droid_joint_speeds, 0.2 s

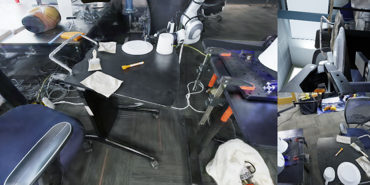R joints -75 85 9 -75 81 93 106, 465 -417 8, 92 39 7, 9 -5 -99, 40. Camera 438 463 377, 10 -71 -70, -99 -13 -1

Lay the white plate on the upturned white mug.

[0.11, 0.07, 0.10, 0.06, 0.08, 0.09, 0.33, 0.55]
